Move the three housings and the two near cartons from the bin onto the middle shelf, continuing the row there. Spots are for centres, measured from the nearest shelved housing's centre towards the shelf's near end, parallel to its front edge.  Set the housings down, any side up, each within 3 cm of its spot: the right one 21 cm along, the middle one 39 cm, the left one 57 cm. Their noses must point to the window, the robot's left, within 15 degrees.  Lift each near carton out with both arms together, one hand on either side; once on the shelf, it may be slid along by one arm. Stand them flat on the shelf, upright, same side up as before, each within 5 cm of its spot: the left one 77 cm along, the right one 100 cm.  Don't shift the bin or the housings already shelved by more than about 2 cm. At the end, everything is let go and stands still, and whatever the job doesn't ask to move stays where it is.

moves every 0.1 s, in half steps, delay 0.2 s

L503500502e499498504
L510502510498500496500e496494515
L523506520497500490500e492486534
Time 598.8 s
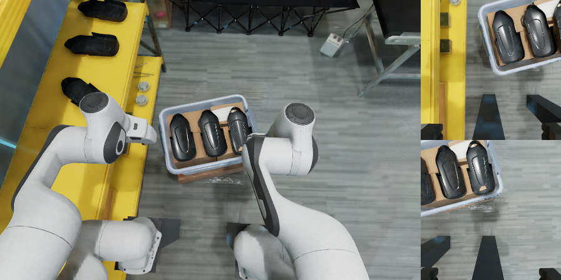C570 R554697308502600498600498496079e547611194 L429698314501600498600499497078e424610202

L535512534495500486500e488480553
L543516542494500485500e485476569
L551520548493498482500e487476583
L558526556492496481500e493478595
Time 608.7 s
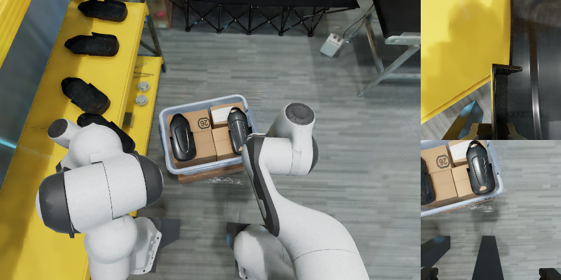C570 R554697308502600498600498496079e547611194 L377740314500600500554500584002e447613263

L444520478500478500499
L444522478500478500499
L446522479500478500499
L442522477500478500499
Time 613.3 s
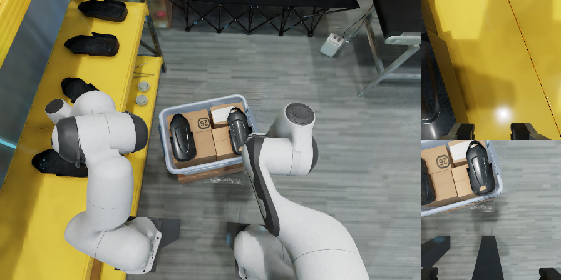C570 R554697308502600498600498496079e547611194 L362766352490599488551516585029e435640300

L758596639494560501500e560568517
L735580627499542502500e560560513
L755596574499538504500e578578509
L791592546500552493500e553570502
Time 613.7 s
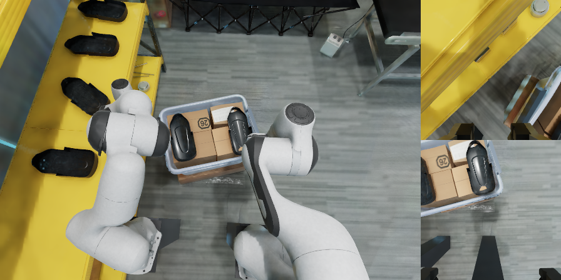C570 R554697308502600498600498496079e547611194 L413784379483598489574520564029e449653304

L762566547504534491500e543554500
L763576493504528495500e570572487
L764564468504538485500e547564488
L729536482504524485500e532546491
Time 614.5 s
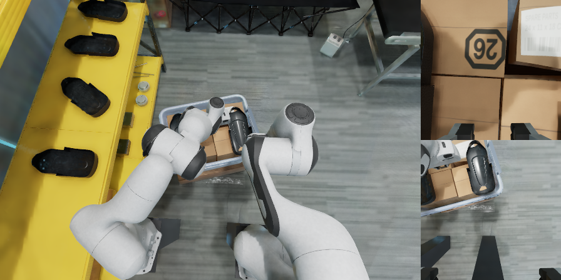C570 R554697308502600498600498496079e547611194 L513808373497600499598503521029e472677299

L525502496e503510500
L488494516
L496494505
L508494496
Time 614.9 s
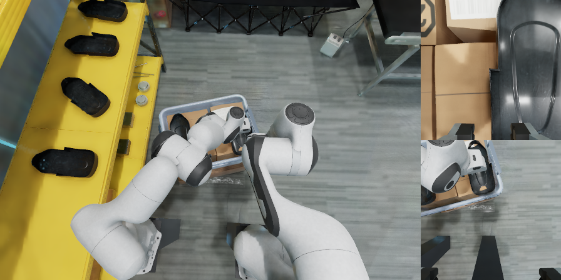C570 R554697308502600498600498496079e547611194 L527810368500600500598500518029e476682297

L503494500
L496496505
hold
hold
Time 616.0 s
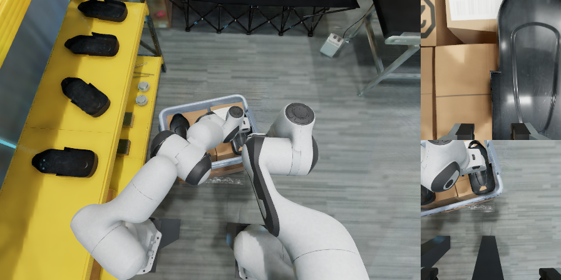C570 R554697308502600498600498496079e547611194 L528815367500600499598500518029e475685297

L504528505
L500536503
L499528502
L502516504
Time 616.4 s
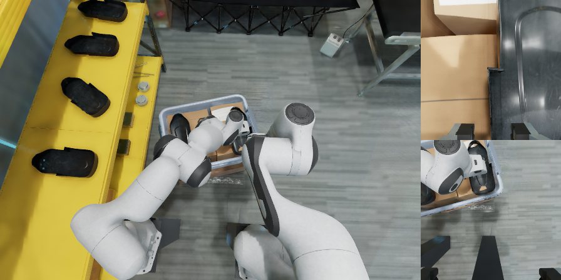C570 R554697308502600498600498496078e547611194 L529823367500600500598500518029e475694297

L502512504
L499522502
L499522502
L502514504
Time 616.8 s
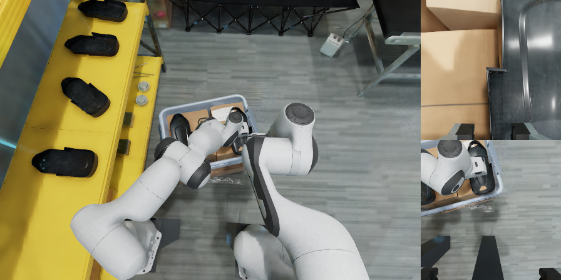C570 R554697308502600498600498496078e547611194 L529826367500600500598500518029e475699297

L502512501
L500516500
L500514500
L500506503500502500471
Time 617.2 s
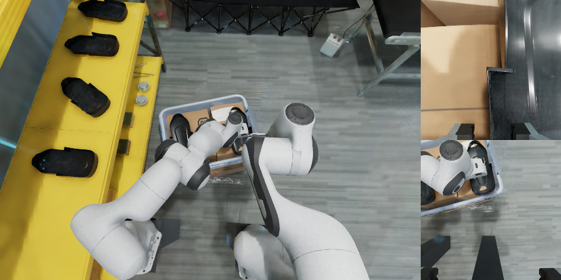C570 R554697308502600498600498496078e547611194 L529829367500600500598500518029e475702296

L500500503500502500471
L502500501500500500487
hold
hold
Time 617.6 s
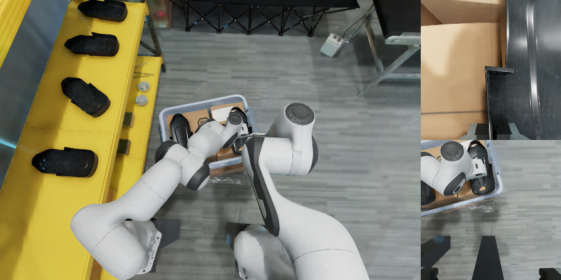C570 R554697308502600498600498496078e547611194 L529829367500600500599500517005e474702296

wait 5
L500470500
L500442500
L497410500
L494402498
L468406493500496500496
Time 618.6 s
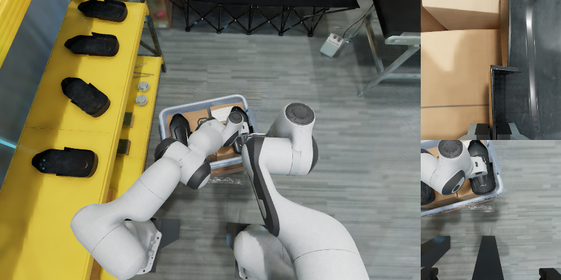C570 R554697308502600498600498496078e547611194 L530820368500600500598500517005e475693297

L446406489500490500496
L415418486500484500496
L406428482500482500496
L402438481501480498496
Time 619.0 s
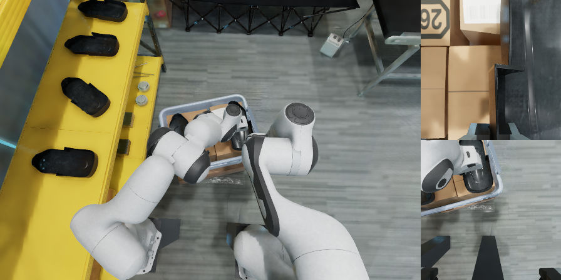C570 R554697308502600498600498496078e547611194 L520801366500600499597500524005e473671297

L404436481501480498496
L404432481502482501496
L404432481502482501496
L406434482501480498496
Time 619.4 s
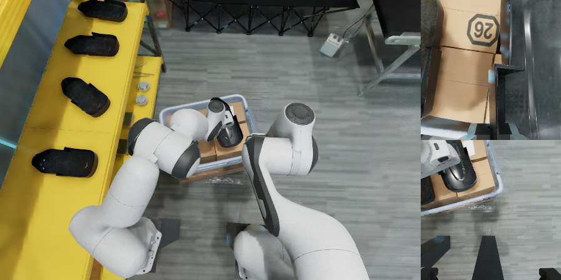C570 R554697308502600498600498496078e547611194 L500788363500600499592500538005e465652296

L403434482501480498496
L403434482500482500496
L407434480500482500496
L407434480501482498496
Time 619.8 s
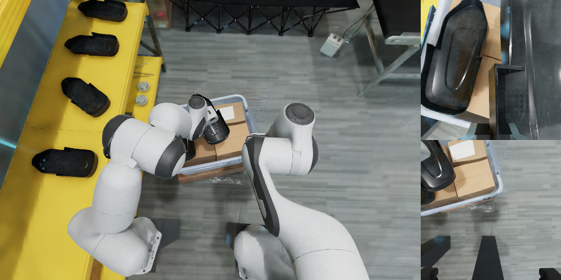C570 R554697308502600498600498496078e547611194 L480775361500600500585500552005e455637291

L403434482501482498496
L404434481500482500496
L407436480500482500496
L407434480500482500496
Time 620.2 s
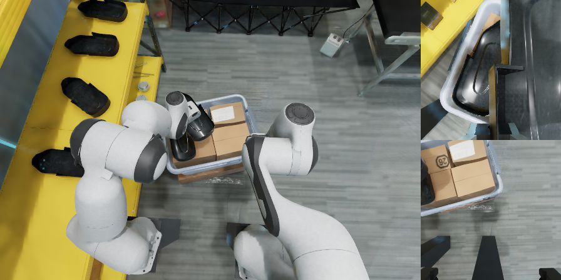C570 R554697308502600498600498496078e547611194 L460762358500600500577500564005e445625284

L404434481500480500496
L404434481500480500496
L407436480500482500496
L407438480500482500496
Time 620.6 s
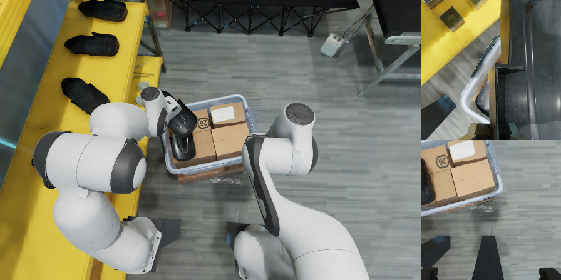C570 R554697308502600498600498496078e547611194 L440748355500600500566500575005e436616274

L406436482500482500496
L406434482500482500496
L407436480499480502496
L448464486499490502496
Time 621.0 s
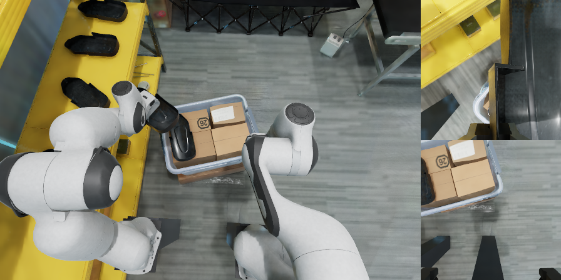C570 R554697308502600498600498496078e547611194 L420735352501600500555499583005e428610264

L488490493
L511506498
hold
L496498499
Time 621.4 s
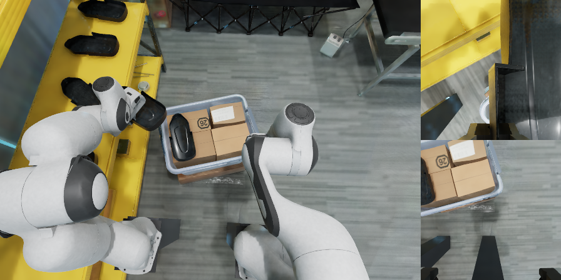C570 R554697308502600498600498496078e547611194 L414731350500600499552501586005e424608258

L500498497
hold
hold
hold
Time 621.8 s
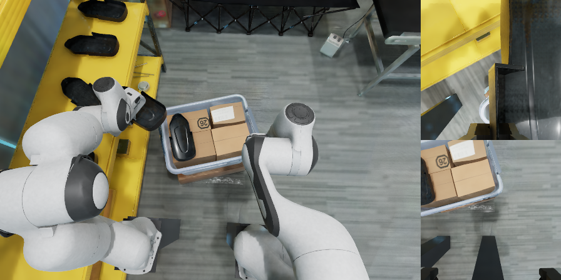C570 R554697308502600498600498496078e547611194 L413731350500600500551500586005e424608258

hold
hold
R499502502500488500460 L472508497502490501496
R498506503500476500460 L443516492502480501496
R498508506500476500460 L428522489500478500496
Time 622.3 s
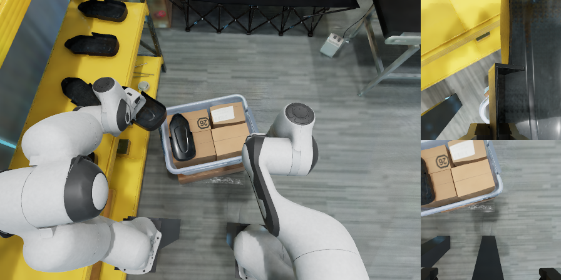C570 R554697308502600498600498499062e548611195 L412731350500600500549500587005e424608259

R500510507500476500460 L434520491500478500496
R498510509500474500481 L439518494500478500496
R497508508500476500500 L436518492500478500496
R498508506500476500500 L435520493500478500496
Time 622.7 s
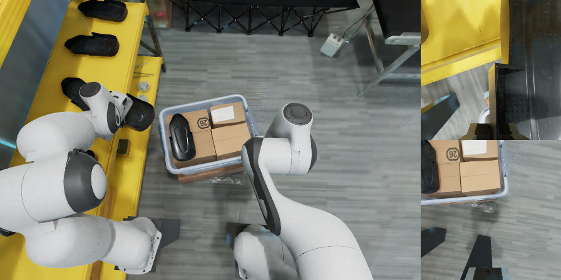C570 R554699310503600499598497518000e549611196 L398735347500600500533500594005e422609261

R498508506500474500500 L438520493500480500496
R498510506499474502500 L435520493500480500496
R498510506499476502500 L435518493501482498496
R500508507500474500500 L435518493501482498496
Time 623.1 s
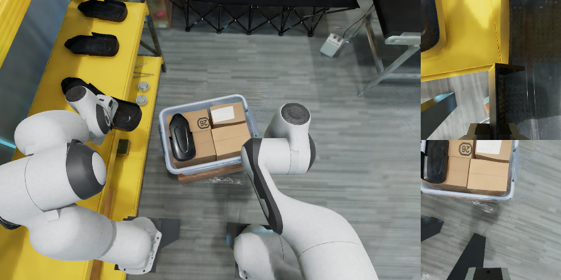C570 R553700311503600499593497537000e552610197 L384739345499600500518500598005e420611266

R497506508500474500500 L436518492500482500496
R497508508500476500500 L435518493500492500496
R498510506500476500500 L435518493
R500508507502476501500 L435520493
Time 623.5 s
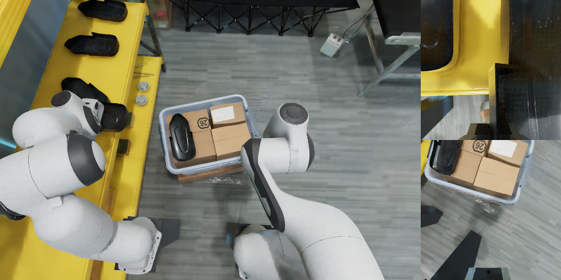C570 R552701312503600499584498553000e553610199 L371742343500600500507500600005e417613271

R498508506502474501500 L438520493
R498510506500474500500 L436520495
R498510506498476499500 L435518493
R497510508500476500500 L435520493
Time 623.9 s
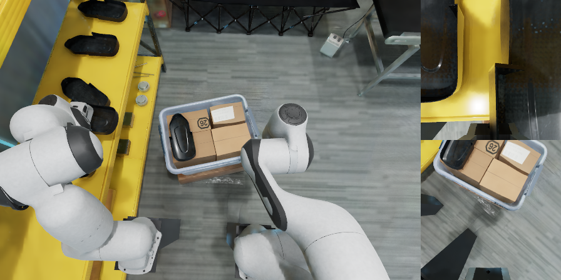C570 R552703313503600501573497569000e555609200 L357746341500600501508499600005e414617276

R498508509500474500500 L436520495
R498508506499476502500 L439520494
R497510508499472502500 L442532494
R497508510500464500500 L447540498
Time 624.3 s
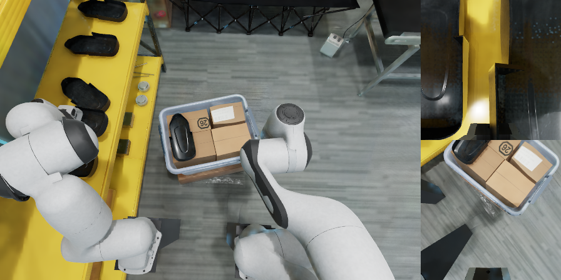C570 R551704314503600501559498581000e557609202 L343750338500600500508500600005e408622281

R500506507500478500500 L467532500
R500508507500478500500 L478538503
R497508508500468500500 L486548505
R494512511500462500500 L480570500
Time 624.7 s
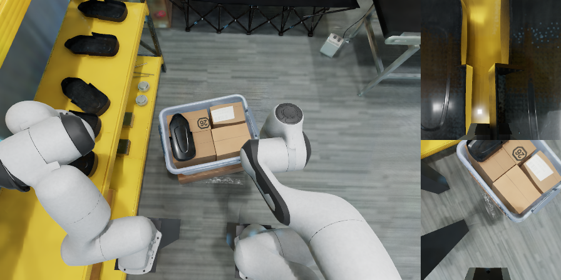C570 R551706315503600501541498591000e559608205 L336757338500600500508500600005e402628287

R497512510500462500500 L480572503
R498512509500464500500 L492554507
R498512509499464502500 L496546505
R498508506499478502500 L497526500500498500525
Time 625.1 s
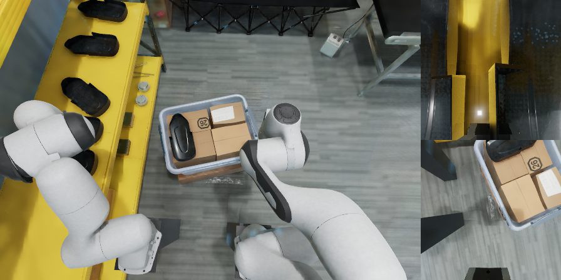C570 R550708317503600502513498599000e561608207 L333770338500600500508500600005e398635292

R501502506 L497510500500498500525
L499498502500500500521
hold
hold
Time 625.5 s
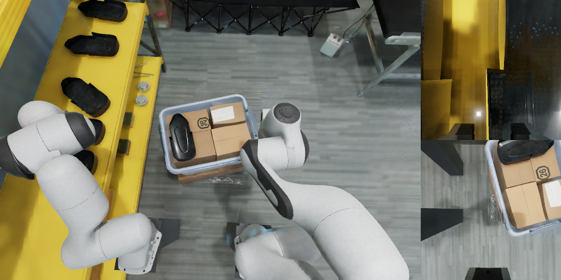C570 R550709318502600502504498600000e562607208 L333773338500600501507499600031e397638294

hold
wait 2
L502472501
L503440500
L506418499
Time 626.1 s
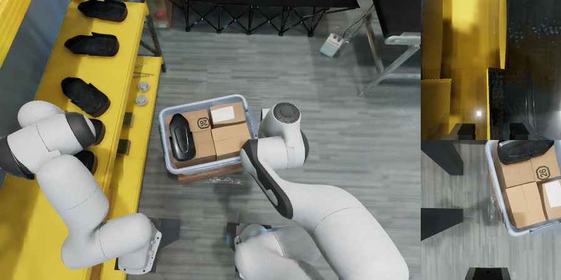C570 R550709318502600502504498600000e562607209 L333772338499600500508500600027e398636292

L505446496
L524466495
L545466496
L558446499
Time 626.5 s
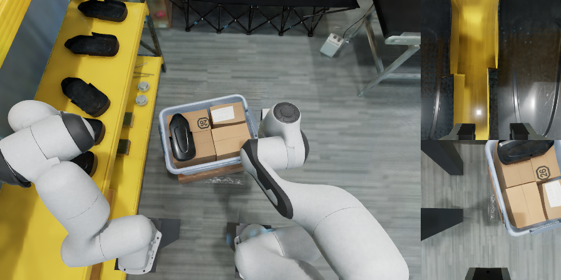C570 R550709318502600502504498600000e562607209 L334760338500600500508500600027e403628287

L536460495
L533474492
L545472496
L563458500
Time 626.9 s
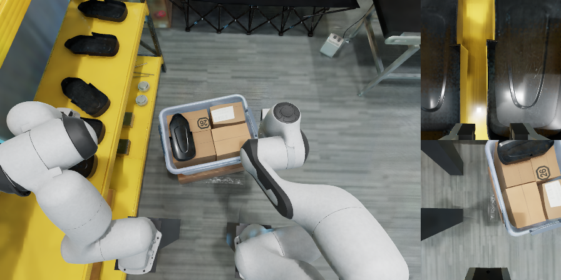C570 R550709318502600502504498600000e562607209 L343753337500600500508500600027e409621281

L544466495
L527478490500498500540
L525480496500500500540
L533476500500500500528
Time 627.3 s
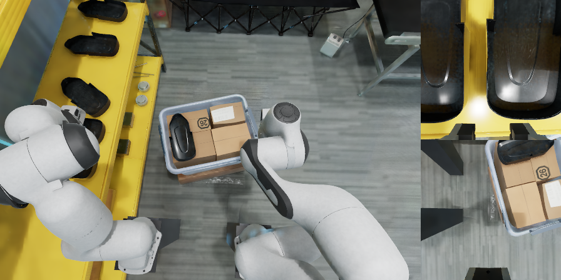C570 R550709318502600502504498600000e562607209 L352746337500600500507500600042e413616275

L525480496500500500506
L518488496
L516490499
L513490500
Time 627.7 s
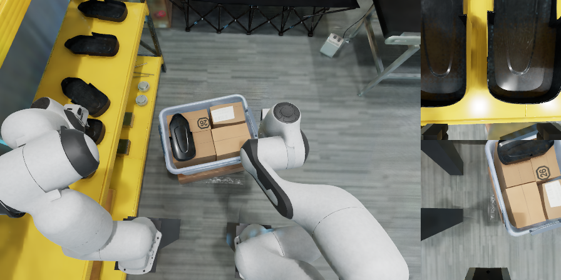C570 R550709318502600502504498600000e562607209 L358742337500600500508500600070e414614271

L511490498
L511490498
L513490500
L508492499
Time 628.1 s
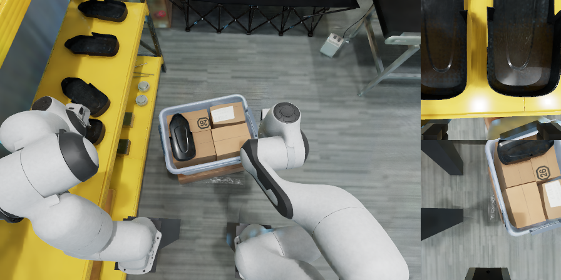C570 R550709318502600502504498600000e562607209 L360741337500600500508500600070e415613269

L504496498
hold
hold
hold
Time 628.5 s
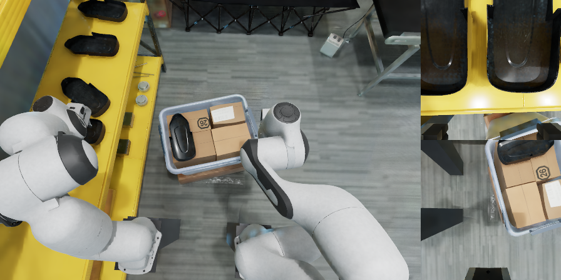C570 R550709318502600502504498600000e562607209 L362740337500600500508500600070e416612268

hold
L506500509e504502505
L525508534500508503500e513510522
L553522570501516506500e530522550
L585542604500524507500e549538577
L616556622501530508500e571554591
L651566631503536510500e594566588
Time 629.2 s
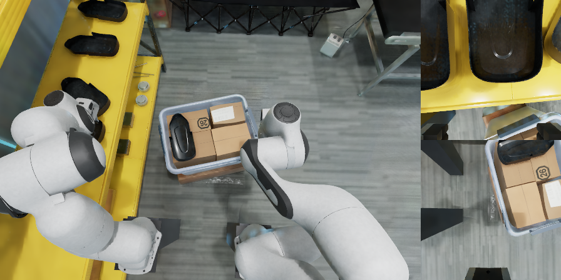C570 R550709318502600502504498600000e562607209 L372743349497600501519500598070e423617275

L691578626506542509500e617578578
L725596610506548509500e637594563
L750610583508550509500e653608543
L771622549507550508500e662620514
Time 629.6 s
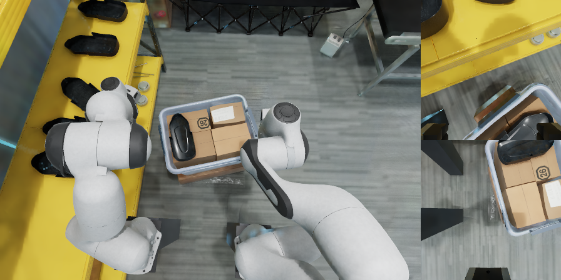C570 R550709318502600502504498600000e562607209 L413759374491599506550500587070e445632289

L778632509507552508500e659628485
L770636470506552505500e648632459
L749638435508548503500e630630437
L717632408506544502500e609624422
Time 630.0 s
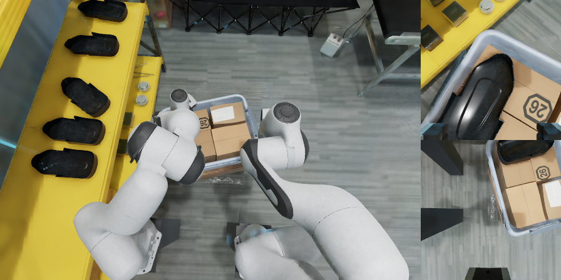C570 R550709318502600502504498600000e562607209 L473786376489598514580500560070e477656287

L682624394504540501500e585614417
L643610393503534500500e561600418
L605590404503528500500e542582431
L569566429503520500500e523560450
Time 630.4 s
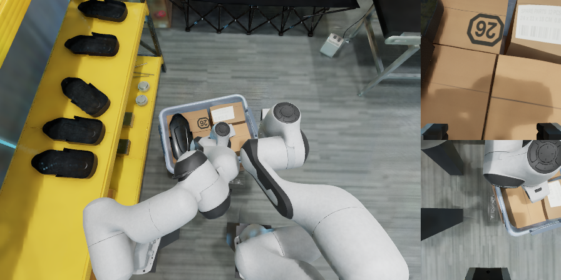C570 R550709318502600502504498600000e562607209 L514812353493598520595500532070e496679272

L534538461500510500500e510534473
L507514490e501512496
L498502503
L498502503
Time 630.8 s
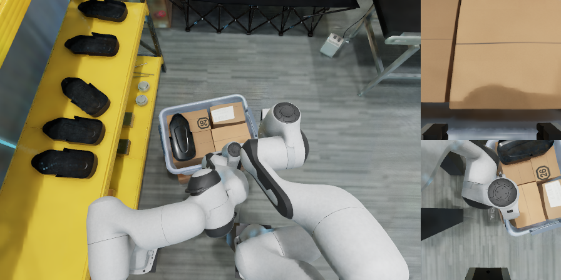C570 R550709318502600502504498600000e562607209 L523821342495597522597500523070e501688262

L498504499
L498504499
L498504499
hold
R500500503e499500502
R504500515501496496500e492496514
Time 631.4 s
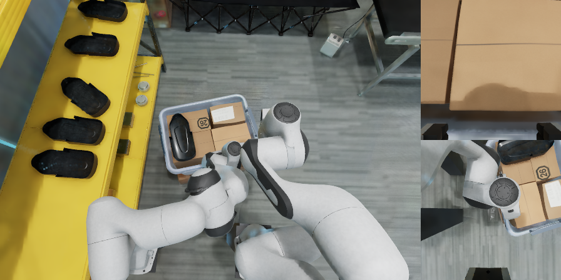C570 R550709318502600502504498600000e561607209 L523821343495597522597500523070e501688263

R506498532502488491500e486490532
R508500549501480488500e476486552
R509502562500476487500e469486567
R509506574499472484500e465488584
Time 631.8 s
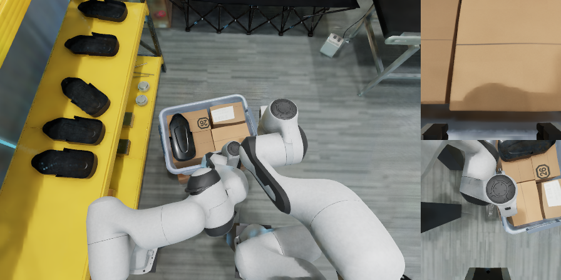C570 R551708323507600503495498600000e559606216 L523821343495598522597500523070e501689263

R504512588497466480500e464492598
R497524598496460482500e461500611
R489536607493454482500e463510622
R481550611492450484500e467522628
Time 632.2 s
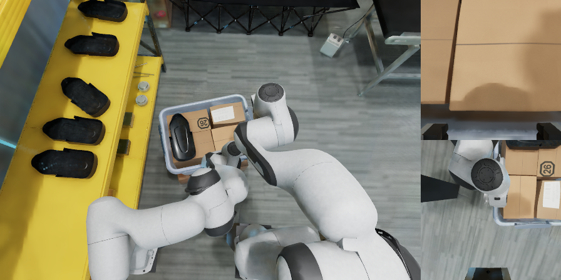C570 R551711341519598504470502595000e552605235 L523821343495598522597500523070e501689263

R473564612491448486500e472536634
R464580611487446490500e476550635
R459596607488444493500e483564635
R450610603487444498500e491578631
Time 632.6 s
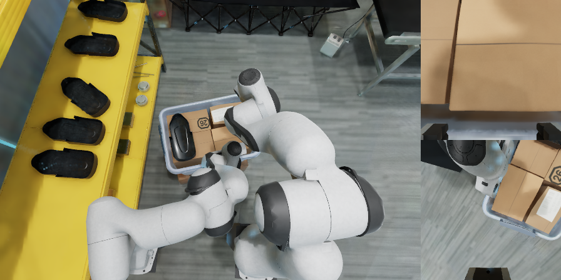C570 R545725363527596506436514575000e546612261 L523821343495598522597500523070e501689263

R446624592487444500500e497590623
R441632581486446505500e502602614
R440636570488448509500e509610602
R442636557489452512500e514616588
